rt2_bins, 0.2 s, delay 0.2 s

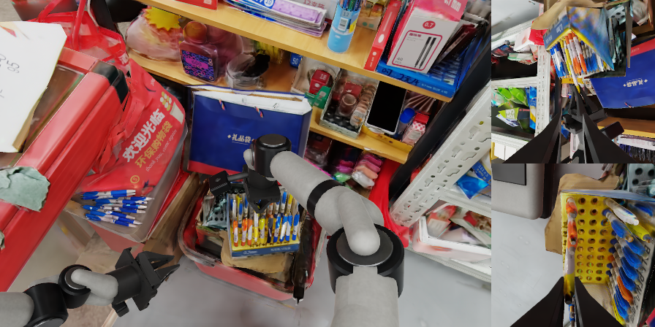R 471 -126 98, -32 0 -95, 94 16 -31, 8. L 329 51 142, 49 -67 -55, 81 59 0, 19. Camera 101 -82 970, 49 -1 -87, 1 -100 2

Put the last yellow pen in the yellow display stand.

0 126 128 121 128 128 128 249 128 128 128 128 128 128 198
